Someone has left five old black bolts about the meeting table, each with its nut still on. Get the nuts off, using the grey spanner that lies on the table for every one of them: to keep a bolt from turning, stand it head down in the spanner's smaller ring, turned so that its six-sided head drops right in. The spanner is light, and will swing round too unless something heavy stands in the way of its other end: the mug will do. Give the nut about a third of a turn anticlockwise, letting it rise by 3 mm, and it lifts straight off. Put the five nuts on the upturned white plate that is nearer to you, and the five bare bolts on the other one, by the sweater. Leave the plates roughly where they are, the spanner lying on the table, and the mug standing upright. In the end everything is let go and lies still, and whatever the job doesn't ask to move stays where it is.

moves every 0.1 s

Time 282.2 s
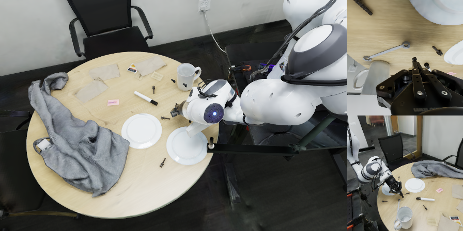C558 R505720396467575558415503447005e584587325

R487517497500499505496
R487515497500499504496
R488513497500499503496
R488512497501498503496
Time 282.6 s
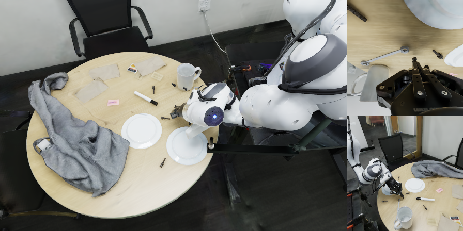C558 R504724396466574558415501448005e585591324

R489512497
R489511497
R490510497
R490508497
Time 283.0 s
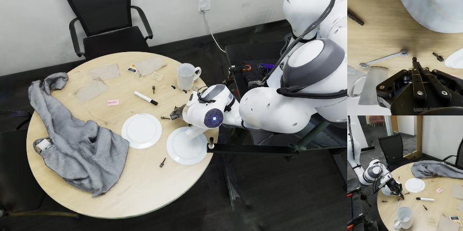C558 R504726396465574558415501447005e585594324

R490506498
R490505497
R490504497
R490504497
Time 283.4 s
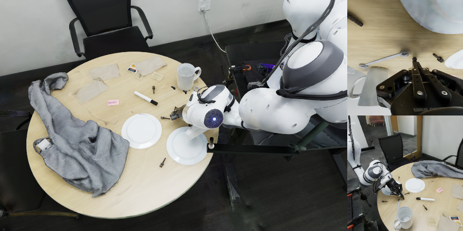C558 R504726396465574558415501447005e585595324

R490503497
R492503498
R494502499
R497501500
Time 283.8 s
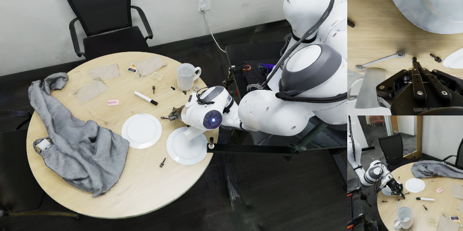C558 R502727396463573558415499447005e585596324

R498500499
hold
hold
hold
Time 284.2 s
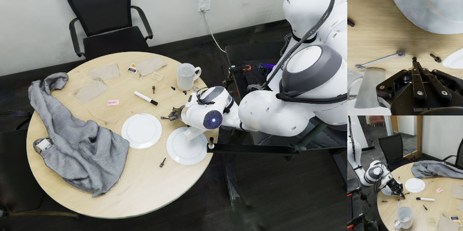C558 R502727396463573558416499447005e585597324

R499500499500499499540
R499500499500500499540
R499500500500500500540
R501499501500501500533
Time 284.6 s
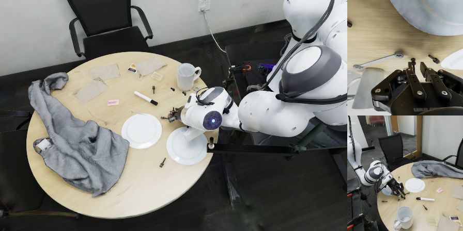C558 R501727395463573557416500446031e585597324

R502499502500501500523
R502498502500501500514
R501498502500501500505
R502498502
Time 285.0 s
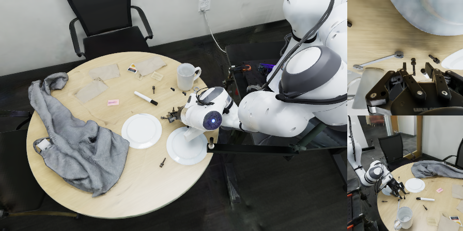C558 R501727395463573558416500446050e585597324

R502498502
R502499502
R502499501
R502499501
R501499501
hold
R501491500497502499500
R501483500494503499500
R500483500487506497500
R500485498481509496500
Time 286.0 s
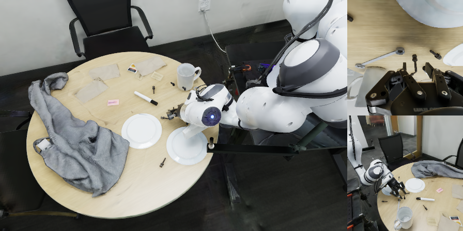C558 R501725397465575556414497449050e581592326

R501491497476511494500
R502495494473512493500
R502495491472512493500
R501494489472512493500
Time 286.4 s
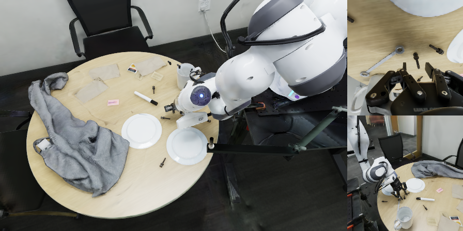C558 R501725399476587542407492463050e562578342

R501493488473512493500
R500492487474512493500
R500492488475512492500
R501493489476513491500
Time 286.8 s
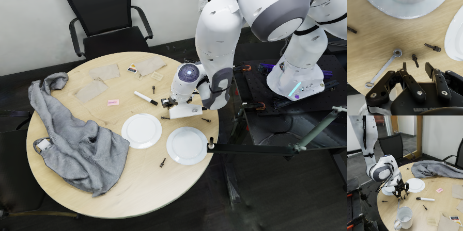C558 R501725399487597522402491480050e547565368

R501495490478513489500
R499496491479513489500
R497501491485508492500
R498506492490504495500
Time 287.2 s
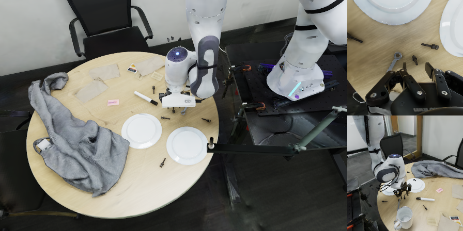C558 R501724399496600504400496495050e543558393

R500511491495501496500
R503514488497499496500
R502517488498498497500
R501518490499499497500
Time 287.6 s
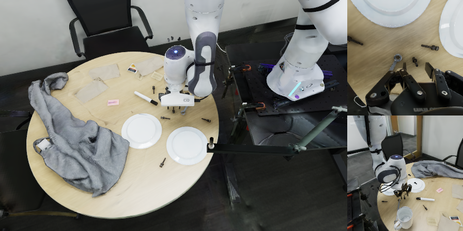C558 R501725398498600501400498496050e542559397

R500518493
R500516495
R499513495
R499510495
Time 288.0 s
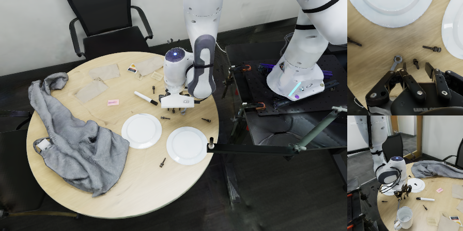C558 R501727398498600501400498496050e541561397

R499509495
R500508494
R500508494
R501507495
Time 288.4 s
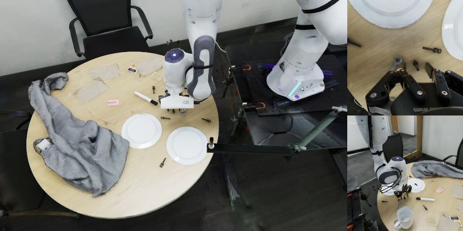C558 R501728397499600501400499496050e541562397

R500506497
R500503498
hold
hold
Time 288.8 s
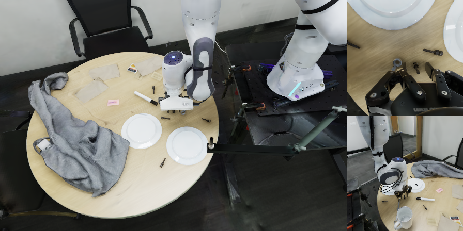C558 R501730396500600500400500495050e540563397

hold
hold
hold
hold
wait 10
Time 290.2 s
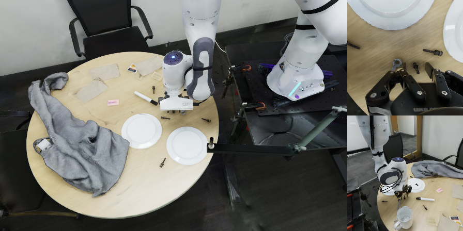C558 R501730396500600500400500496050e540563397

R501499501499500500460
R501499500499500500460
R501499501500500500460
R502499501500499500464
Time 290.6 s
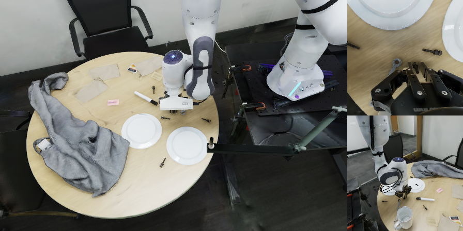C558 R501730396500600500400500496022e540563398

R502499500500499500474
R502500500500499500484
R501500500500499500489
R500500500500499500489
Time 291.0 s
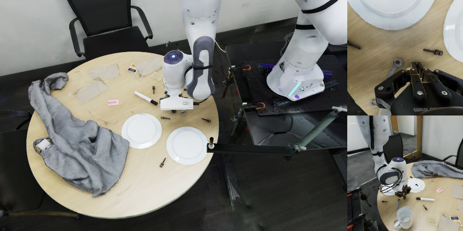C558 R501730396500600500400500496012e540563398

R500500500500499500489
hold
hold
hold
hold
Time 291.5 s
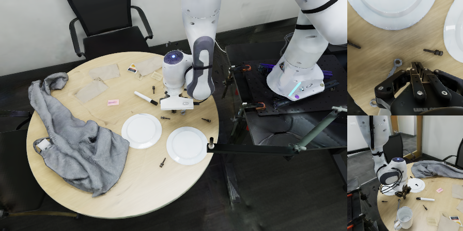C558 R501730396500600500400500495012e541563398

R500493500
R500486500
R509475500
R519465500
